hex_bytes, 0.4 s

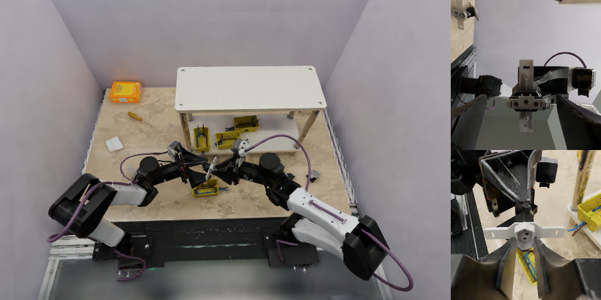R -9 767 369, -94 12 33, 35 18 92, 22. L -47 784 381, 93 0 37, -9 -97 24, 86. Camera 983, 2 87 50, 100 -3 0

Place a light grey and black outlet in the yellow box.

7C88118107AA7A1849FFF8FC7BD5EF82A79C8BC016
